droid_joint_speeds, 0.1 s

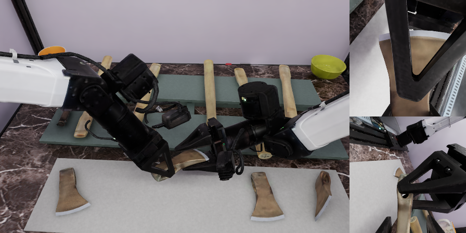R joints 50 116 56 36 -61 -84, 206 28 123, -32 93 -19, 38 31 87, 43. L joints -49 95 64 -37 30 -5, 181 68 119, -16 -58 -80, -72 -48 49, 35. Camera -120 30 562, 71 4 -70, 5 -100 -1

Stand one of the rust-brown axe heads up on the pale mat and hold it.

[-0.01, 0.00, 0.02, -0.04, -0.01, -0.05, 0.55, -0.02, -0.04, 0.00, 0.00, 0.02, -0.04, 1.00]
